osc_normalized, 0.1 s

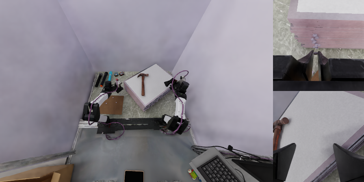R 341 -351 252, 93 15 -33, -4 -85 -52, 87. L 357 149 143, 54 -75 -38, -81 -59 1, 10. Camera -170 18 977, 51 -3 -86, -2 -100 3

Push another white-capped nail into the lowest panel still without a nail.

[0.000, 0.000, 0.000, 0.000, 0.000, 0.000, -1.00, 0.009, -0.016, -0.005, 0.000, 0.000, 0.000, 0.93]
